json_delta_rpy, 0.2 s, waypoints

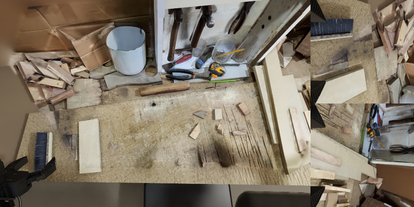R 267 -462 243, 76 28 -58, 35 -94 1, 108. L 214 655 120, 62 -3 -78, -1 -100 3, 108. Camera 159 202 864, 36 1 -93, 2 -100 -1

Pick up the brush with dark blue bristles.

{"left": {"position": {"x": -31.1, "y": 49.7, "z": -20.4}, "rotation": {"roll": 1.6, "pitch": 4.4, "yaw": 6.1}}}
